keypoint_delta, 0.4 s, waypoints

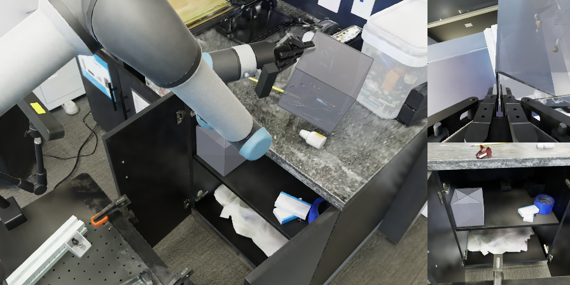R 225 557 821, 92 4 39, -13 97 21, 3. Camera 1179, 0 74 68, 100 0 0

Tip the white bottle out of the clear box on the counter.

R465451526491549515481533521
